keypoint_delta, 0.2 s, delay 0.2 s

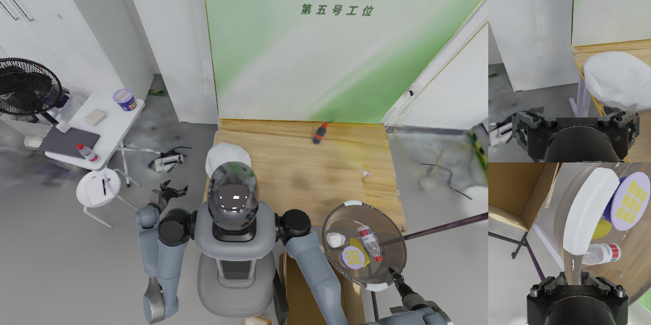R 679 1121 46, 20 78 59, -44 -47 77, 20. L -339 1167 489, 25 57 79, 96 -2 -29, 103. Camera 1310, 1 88 47, 100 -2 0

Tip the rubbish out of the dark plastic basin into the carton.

R478532410517508462533536436
